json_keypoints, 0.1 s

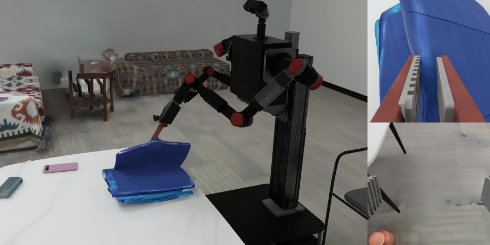R 318 -411 172, 80 -2 -61, -2 -100 1, 70. L 580 142 221, 62 17 -77, -14 -94 -32, 10. Camera 1029 1741 888, -32 -88 -34, -94 34 0
{"right": {"points": [222.4, -408.6, 244.4, 318.7, -365.9, 171.5, 317.0, -455.9, 172.0]}, "left": {"points": [506.3, 121.5, 313.4, 578.3, 127.3, 216.4, 582.6, 155.7, 226.1]}}

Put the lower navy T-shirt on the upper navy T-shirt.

{"right": {"points": [222.3, -408.6, 244.3, 318.7, -365.9, 171.5, 316.9, -455.9, 172.0]}, "left": {"points": [521.6, 174.3, 320.0, 594.5, 189.2, 225.4, 597.5, 207.5, 232.7]}}
